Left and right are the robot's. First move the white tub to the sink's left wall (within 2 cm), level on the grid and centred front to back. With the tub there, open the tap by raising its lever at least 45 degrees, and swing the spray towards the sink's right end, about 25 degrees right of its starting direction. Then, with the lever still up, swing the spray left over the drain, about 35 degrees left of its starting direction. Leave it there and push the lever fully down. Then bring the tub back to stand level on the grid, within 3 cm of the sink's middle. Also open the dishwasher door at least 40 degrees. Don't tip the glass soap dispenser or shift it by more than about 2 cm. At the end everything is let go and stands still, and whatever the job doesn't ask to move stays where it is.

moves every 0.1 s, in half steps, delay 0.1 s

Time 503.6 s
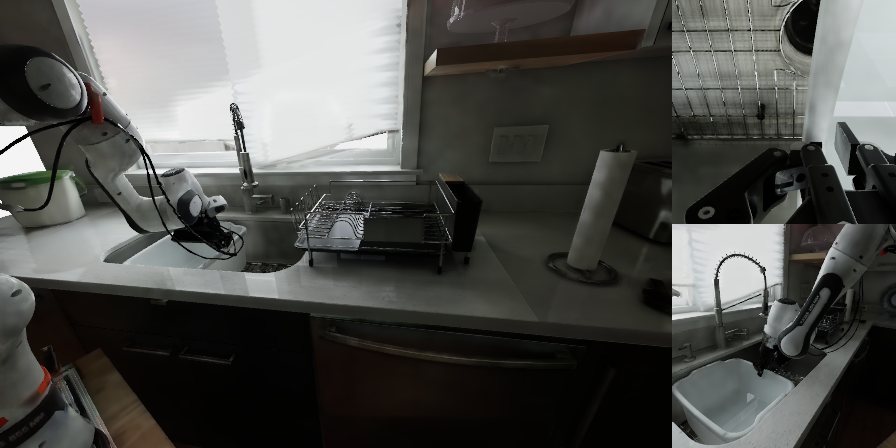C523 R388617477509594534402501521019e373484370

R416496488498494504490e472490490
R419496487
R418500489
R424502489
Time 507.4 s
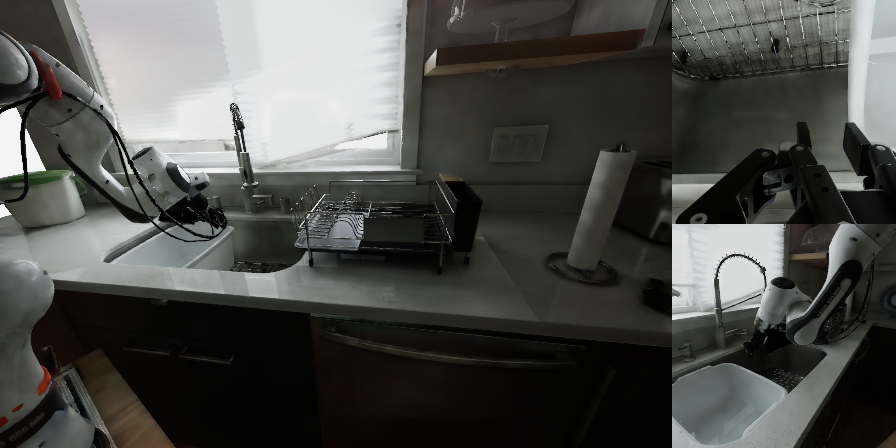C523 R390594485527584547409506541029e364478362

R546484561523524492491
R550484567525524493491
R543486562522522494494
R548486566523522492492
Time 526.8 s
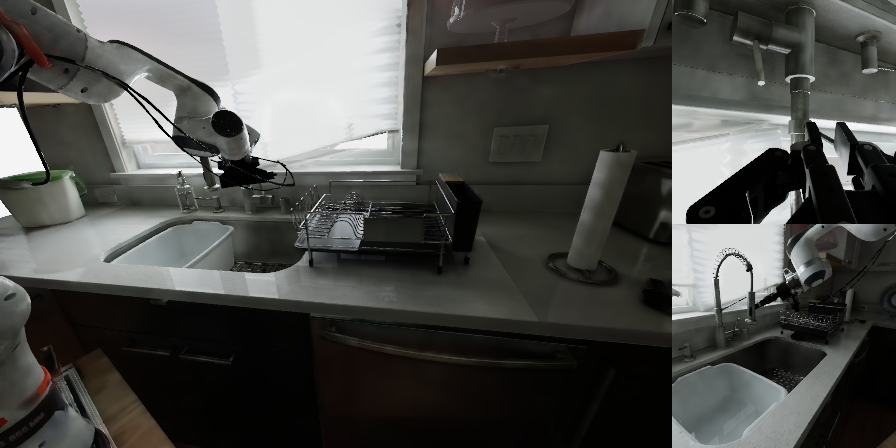C523 R413548498473550582405500469017e375474351

R535506611500498500492
R530506593e533546577
R527516596499496497494e534552579
R525524600499496497494
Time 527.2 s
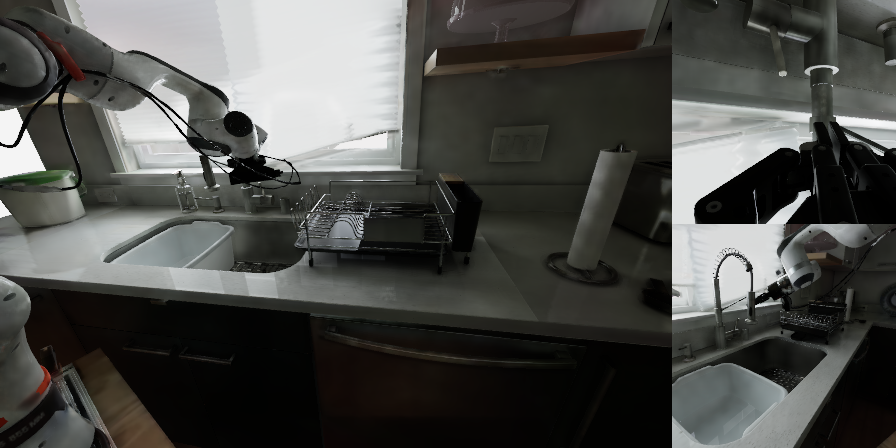C523 R415548510473550583405499470006e377479361

R528526599
R520540602
R513550603
R510544583
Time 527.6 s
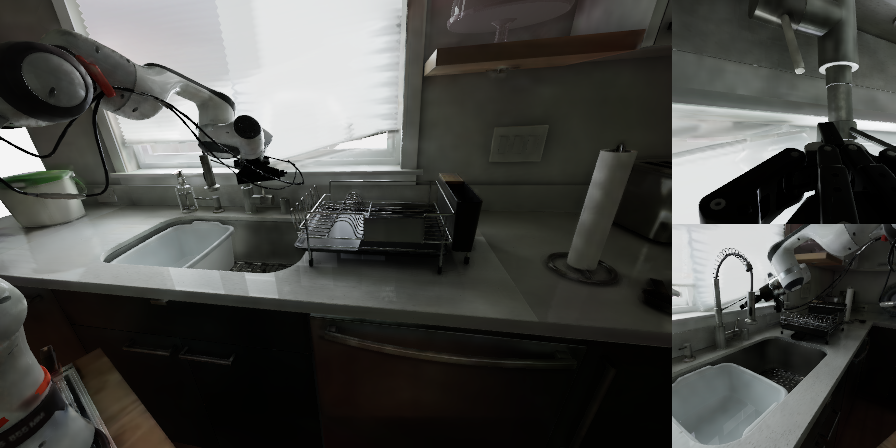C523 R416552521472550582405498469001e380486370

R506550583
R503554586
R503540571
R508528553
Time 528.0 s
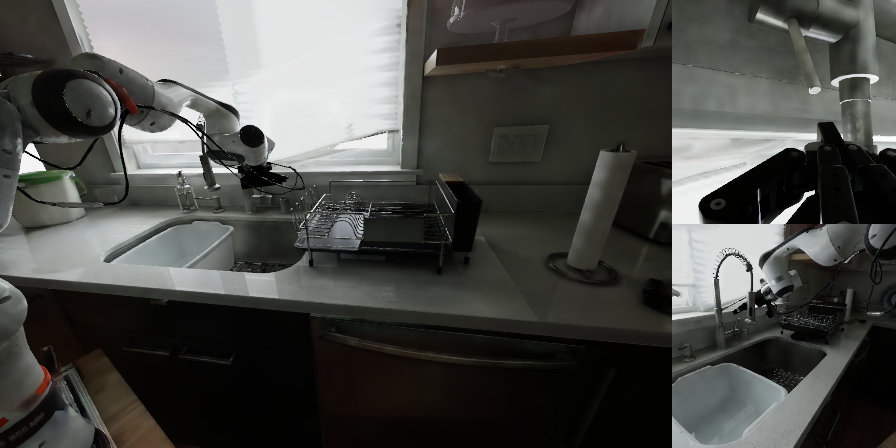C523 R414559530472550582405498468001e382492378

R513514536
R516504524
R516502518
R515518495498500495499
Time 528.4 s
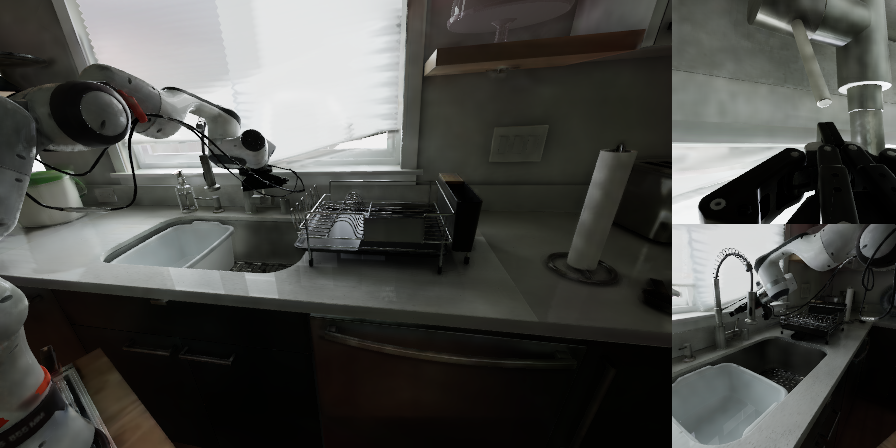C523 R414561534472550582405498469001e382496381

R514538473495500496499
R509550449491500496499
R503556432489500495499
R497556420488498493499
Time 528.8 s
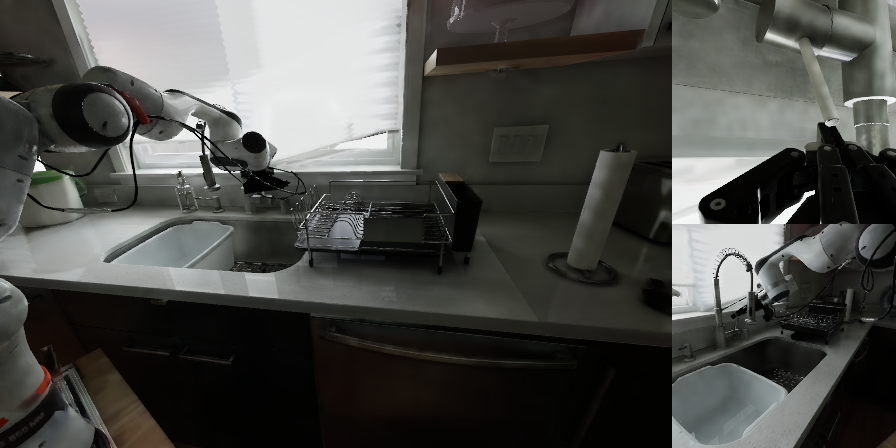C523 R416565532473552581405498470001e382496381

R492554412489498491499
R492564412487498490499
R490572415487498490499
R489580428486498492499
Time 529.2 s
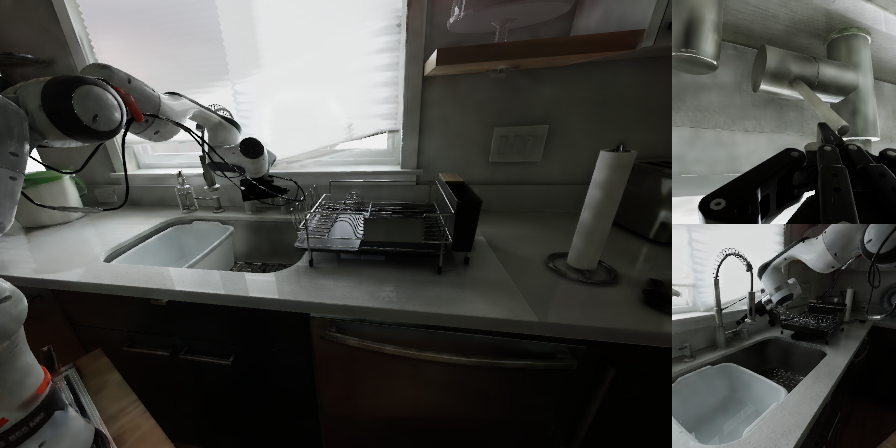C523 R416573525475557578404498471001e382494379

R489586439486498492499
R493564451491498492499
R494544463494496493499
R495528472496496494499
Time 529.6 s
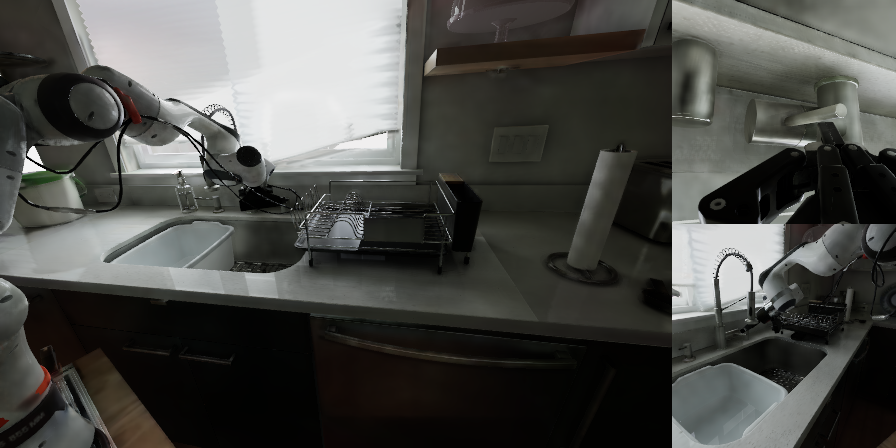C523 R415581519477561575404498472001e381493379

R495528472496496494499
R495528472496496494499
R495528472496496494499
R495528472496496494499
R495528472496496494499
R500492448496496494499
R506456424493498495499
R504462398485500494514
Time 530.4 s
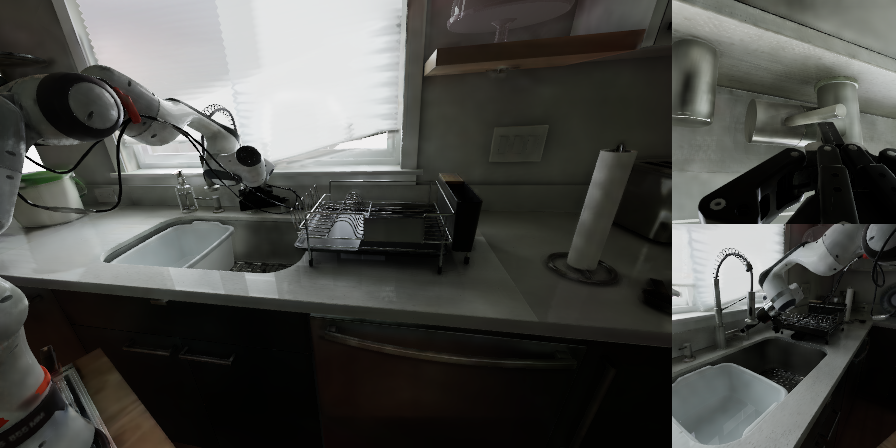C523 R416581519477562575404499472001e381492378

R497472379479506493513
R486490375474508495510
R476514372472510495515
R473528373469510496514
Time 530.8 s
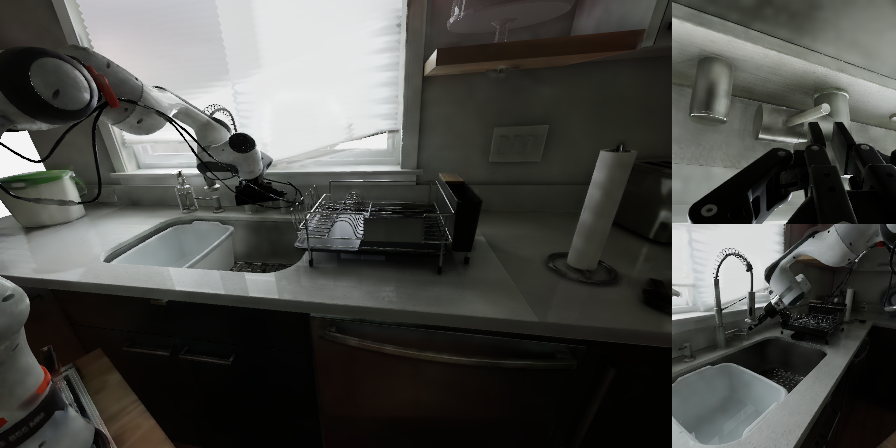C523 R418577507482569570403500475015e379485370

R475536374467512495514
R470540376469514496519
R463540378469516496513
R457538382471516496510
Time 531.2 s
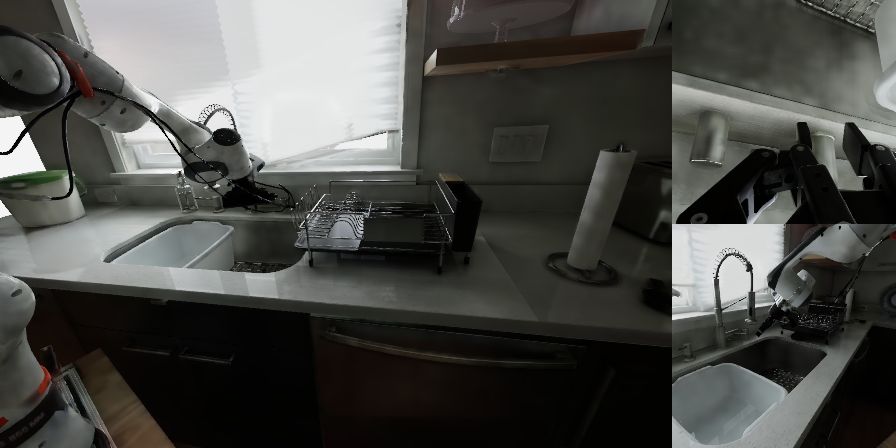C523 R416582493488579560402500481036e375480364

R442538391475518498510
R432538399476520501509
R427538406478522501510
R420536416482522501508
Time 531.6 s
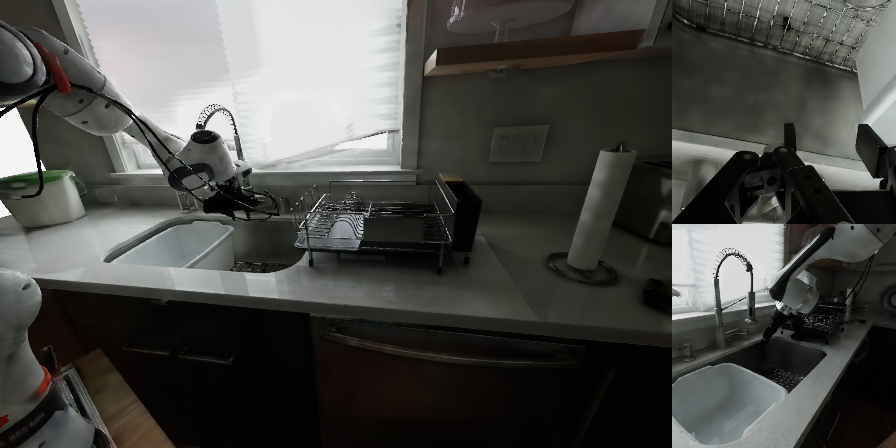C523 R408588482495587550400500490051e371477358

R417536425484524502507
R414534431486524503505
R415536434486524503506
R417534434486524503506
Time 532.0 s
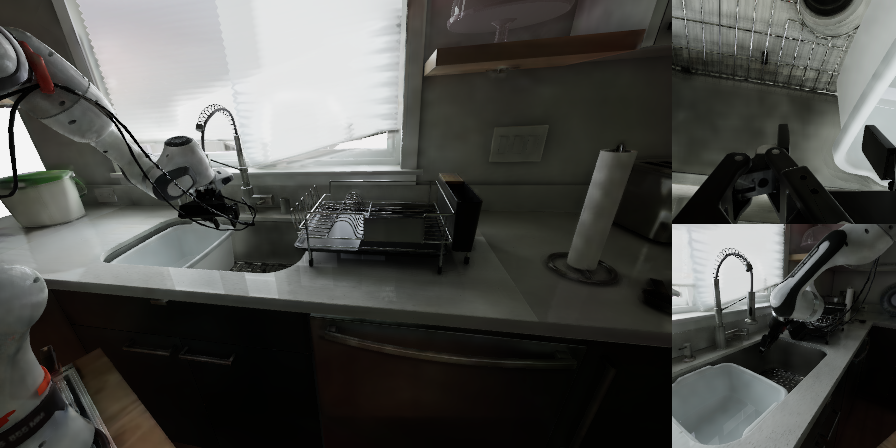C523 R396593476501590543400500502059e368475355

R424534437488524503500
R447524445490518502500
R458520450492516503506
R468518454492514503506
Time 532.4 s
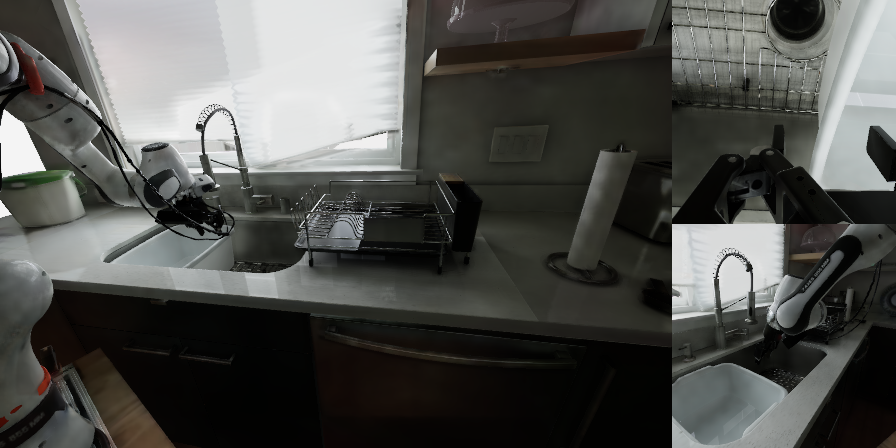C523 R384597472505592538401500513065e365475354

R469516454492512503500
R471516455492510503500
R477514458492508503500
R482512460493508501500
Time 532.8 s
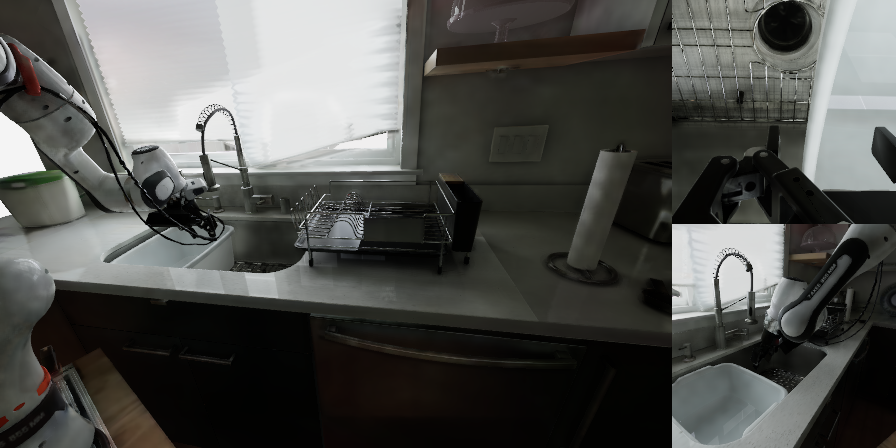C523 R379599470506593536402500518070e364475354

R487510460493506501500
R487510460491506501500
R487510460490506502500
R489510460490506502500
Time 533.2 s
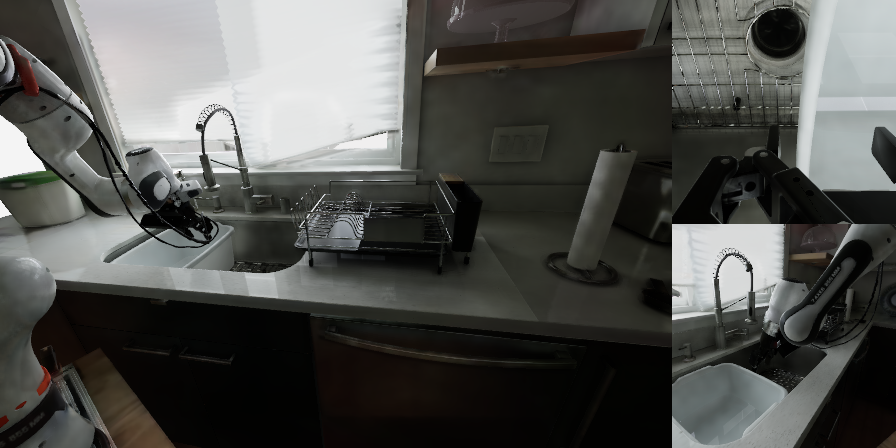C523 R375600469507593535402500521070e364475353

R495510461491504501500
R501508461491502501500
R505508463491502501500
R507506464491502501500
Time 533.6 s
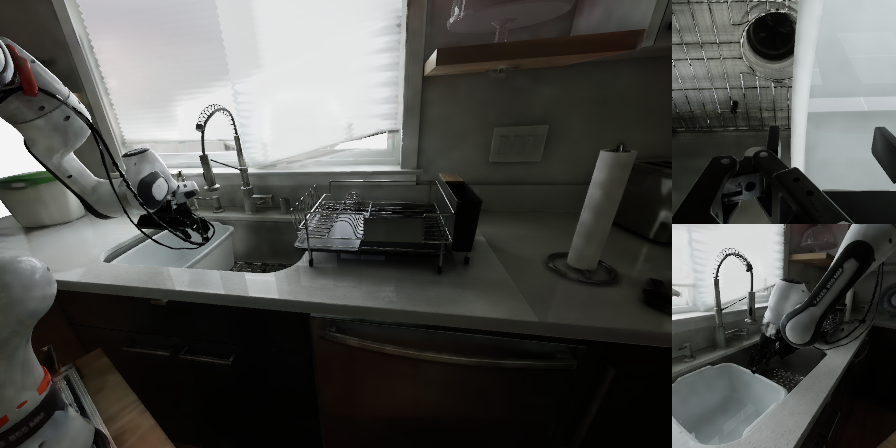C523 R374601469508593535403499523070e363474353

R507506464491502501500
R505506463491500501500
R503504468493500501500
R501500477
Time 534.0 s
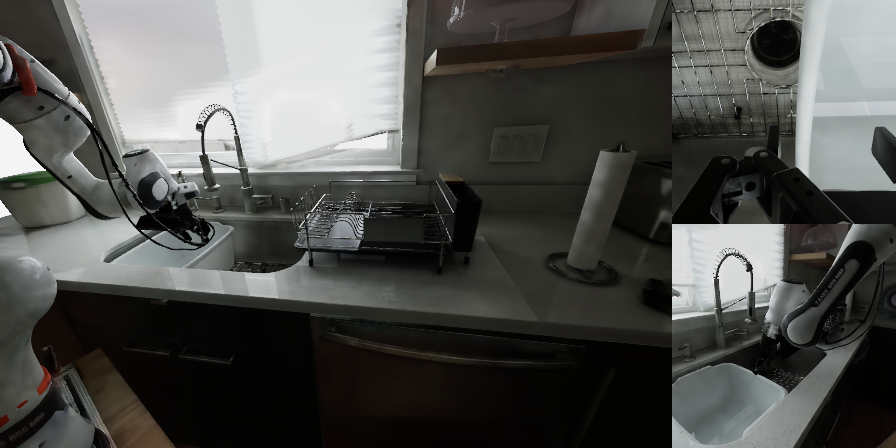C523 R374602466508594533403500524070e363474353

R499498487
R500498496
hold
hold
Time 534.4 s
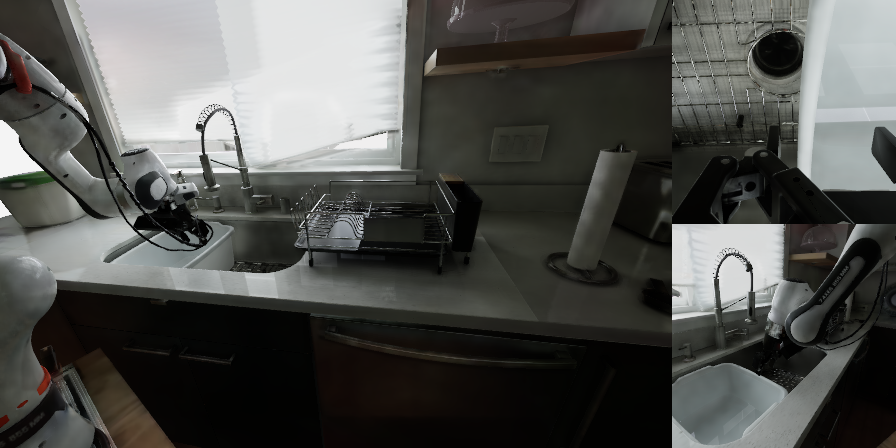C523 R374601464507595531403500524070e364473351

R501502503
R501502503
R501502503
R501502503
R501502503
R501502503
R501502503
R501502503
R501502503
R501502503
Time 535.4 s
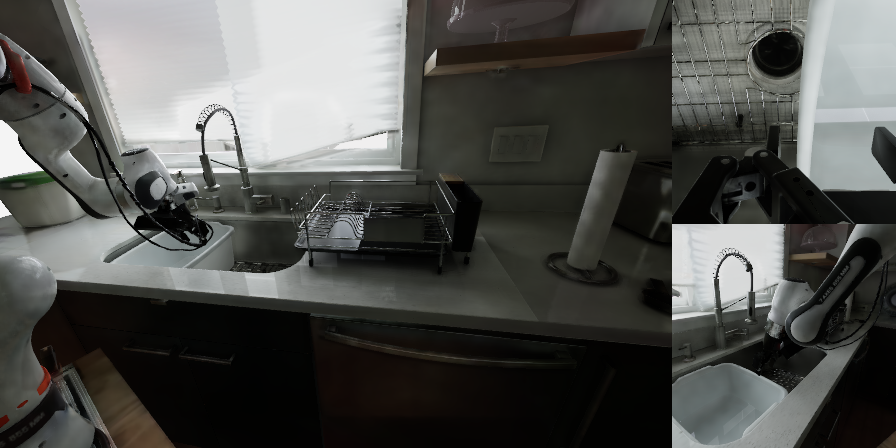C523 R374602463507595531403500524070e364474351

R501502503
R501502503
R501502503
R500500504
R500500504
R500498504
R500498504
R503526514
R502556525
R505582535
R503576534
R506570533502500501488
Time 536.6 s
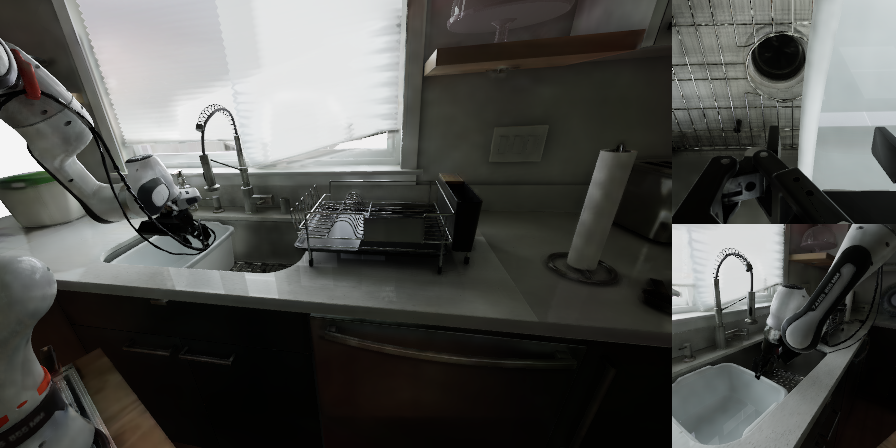C523 R375608465508595531403500523070e362476356

R505558530502500501488
R504536526504502502460
R503518519504502502460
R501506513505502504460
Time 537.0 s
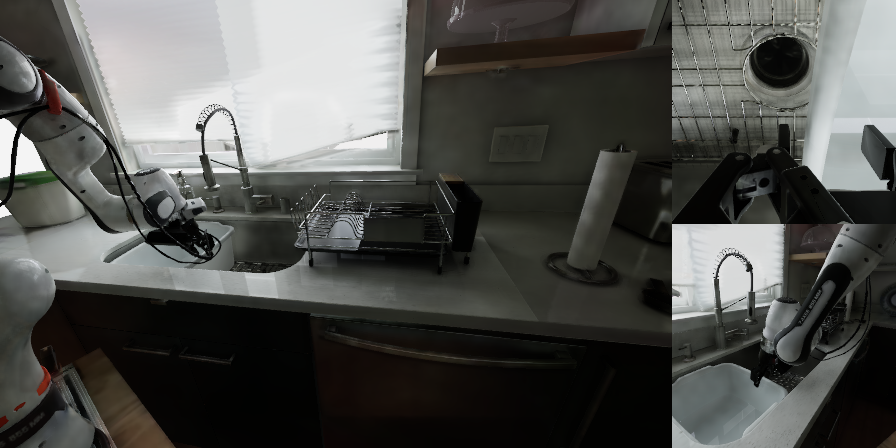C523 R375616468508595530403502522052e360480364

R498500510505502504460
R499498508505502504463
R499498506503502503474
R500498504504502502481
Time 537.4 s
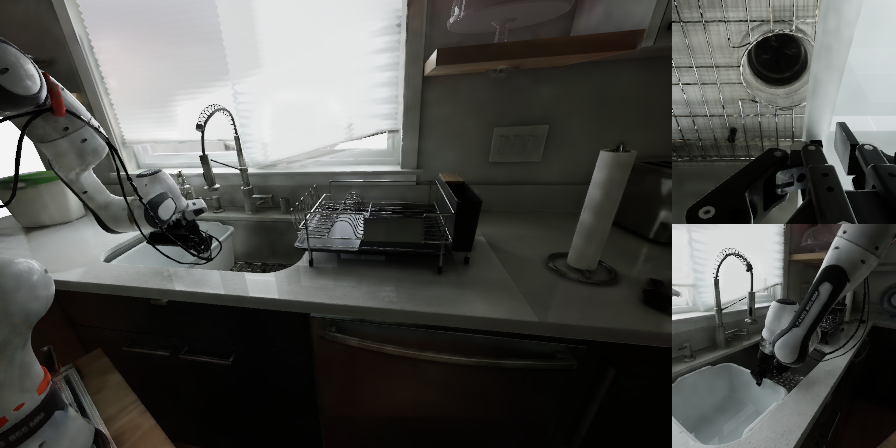C523 R375617469508595530403501522019e360481366

R503498503504502502481
R503498503504502502481
R503498503
R503498503
R503498503
R503498503
R513480510504496502490
R523462516504492502490
R554460512504492502490
R581460504502494501490
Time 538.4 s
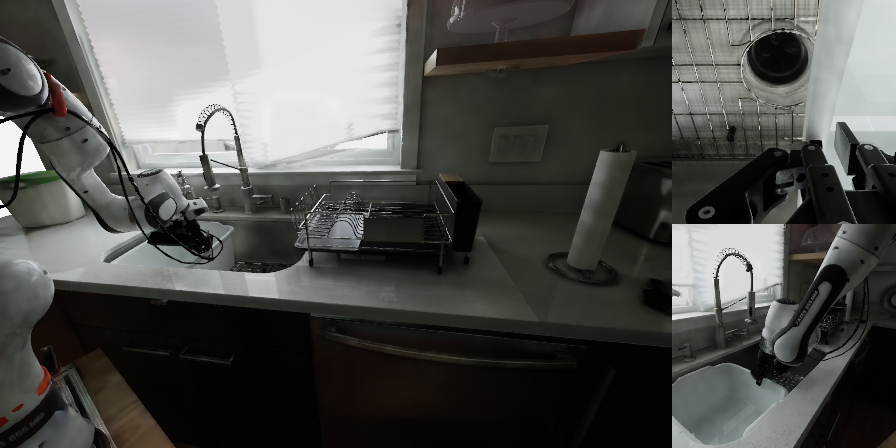C523 R376617469507595531402501521019e361481366

R575462502
R588462496
R595462492
R578462496
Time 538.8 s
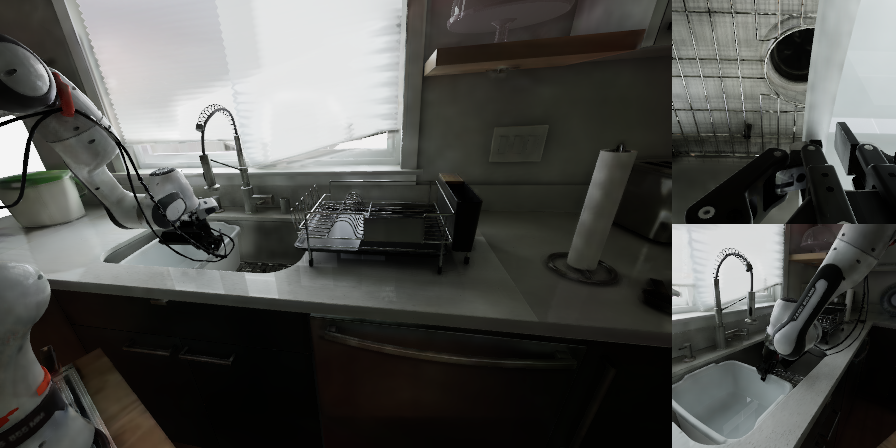C523 R385617469507595530402501518019e365481366

R586462493
R593462490
R579462492
R588462492
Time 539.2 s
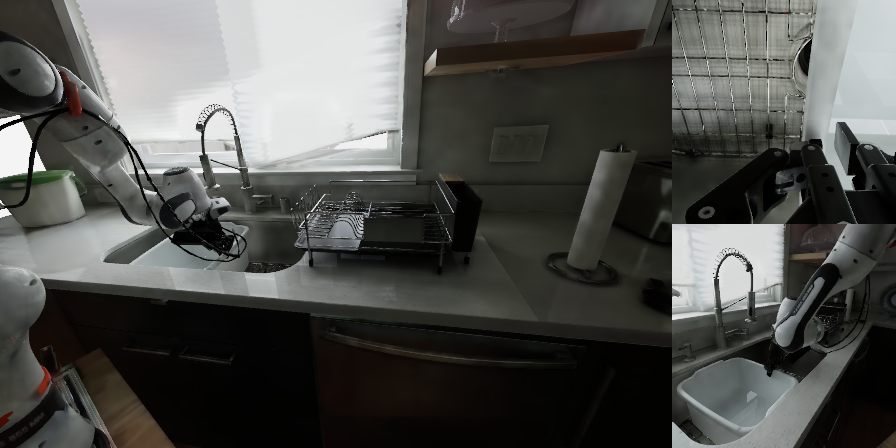C523 R396617467506595530402501518019e369481366

R595462491
R579462494506502502490
R587464494506502502490
R594464494506502502490
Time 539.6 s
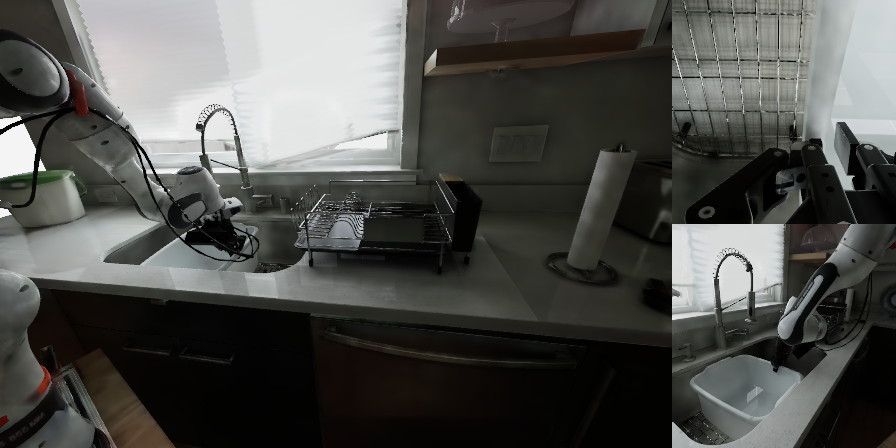C523 R406616465506595529402501518019e372481365

R581464498506502501490
R583464498506502501490
R580466501506502501490e534494482
R572464505506502501490
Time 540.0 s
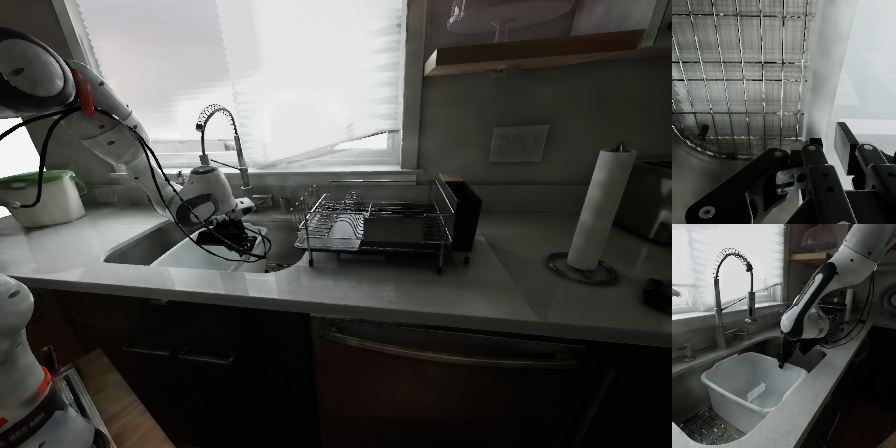C523 R416616462505596529402500518018e376481365

R567466507507502499490
R555466508505502498490
R545474511505502498490
R536480513507502499490
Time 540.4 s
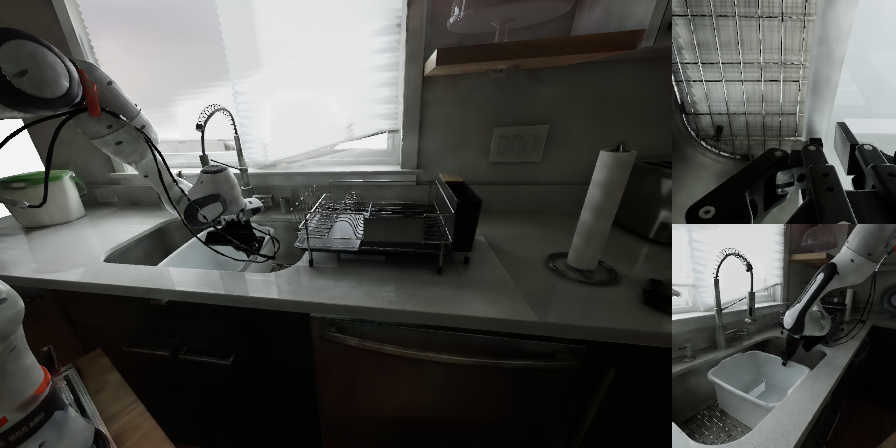C523 R422616461505596529402499518018e379481364

R531486513507502499490
R534492512507502499490
R535496510505504498490
R537502509506504496490
